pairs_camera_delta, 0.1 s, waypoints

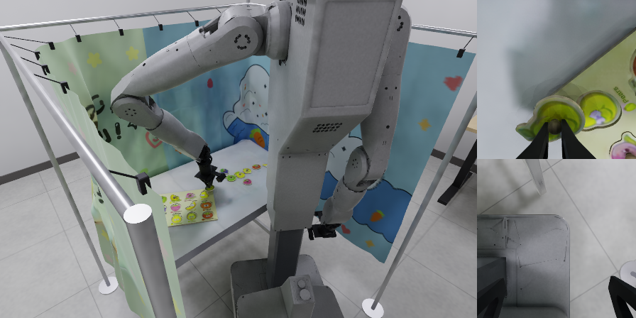R 417 402 1499, -5 54 84, 99 -6 10, 89. L -148 130 1440, 10 77 63, -52 58 -63, 11. Base. Head 17 69. Camera 968, 0 -83 -56

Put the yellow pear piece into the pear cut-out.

R: position x=+0 y=+1 z=+0 rotation rx=-0.5 ry=-0.1 rz=-0.1 | L: position x=-2 y=+3 z=-1 rotation rx=+0.0 ry=+0.2 rz=-0.1 grip=-11 | base forward=+0 left=+0 turn_left=+0.0 | head pan=+0.0 tilt=+0.1
